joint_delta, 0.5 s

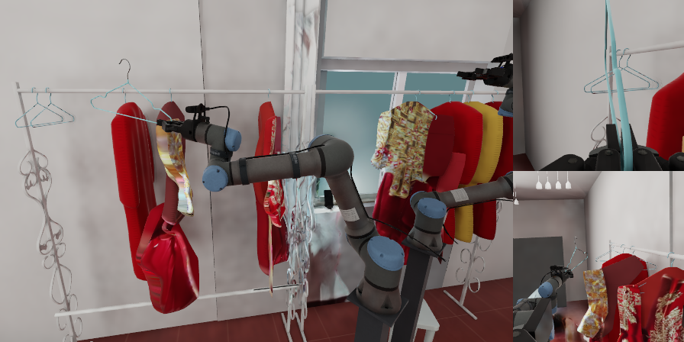R joints -63 -24 -86 -61 111 4, -5 -327 1899, 66 74 14, 75 -66 -3, 87. L joints -38 -117 -69 17 68 -5, 679 775 1701, 86 48 17, 49 -87 0, 5. Camera -255 1110 1781, 72 -63 -28, -66 -75 0

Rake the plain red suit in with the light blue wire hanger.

L482326676413527535495
